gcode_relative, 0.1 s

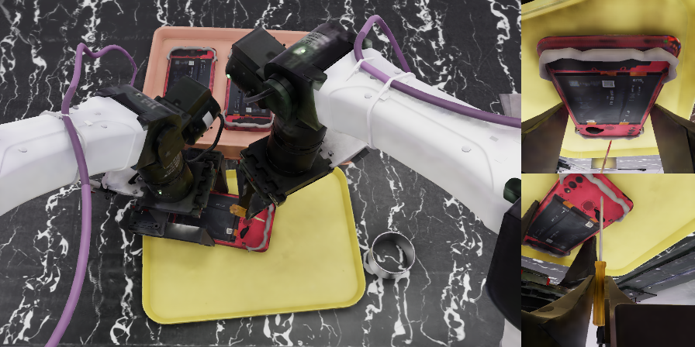R 242 3 106, -11 15 -98, -83 -56 0, 10. L 265 67 16, -3 -10 -99, 98 -18 -1, 81. Camera -6 -7 710, 44 0 -90, 1 -100 0

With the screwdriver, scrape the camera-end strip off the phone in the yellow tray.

T1 G91 G1 X-0.2 Y-2.5 Z-0.8 A0.0 B0.0 C0.0 S0.0
T2 G91 G1 X0.0 Y0.0 Z0.0 A0.0 B0.0 C0.0 S61.5
